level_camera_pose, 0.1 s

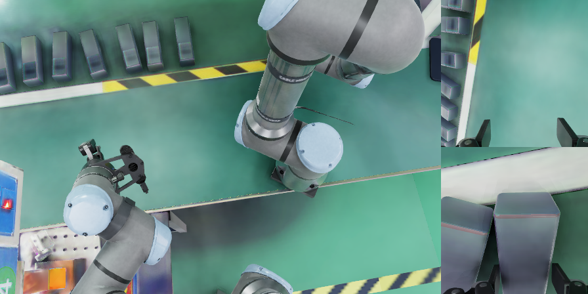R 250 1009 693, 0 91 42, -100 -1 1, 57. L -285 841 211, -23 84 48, 36 54 -76, 70. Camera 1045, 0 96 28, 100 0 0
R562752423500591542400499501057 L429710303477584548536554424070

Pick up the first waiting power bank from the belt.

R562753423500591542400499501057
